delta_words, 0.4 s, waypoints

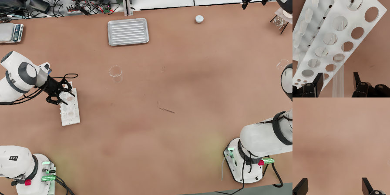R 458 771 753, 0 100 -3, 97 1 25, 88. L -405 1099 457, 49 85 -18, 64 -21 74, 52. Camera 1223, -1 92 39, 100 1 0

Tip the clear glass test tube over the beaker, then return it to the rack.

L right 1 down 1 away 1 tipaway 0 open 1
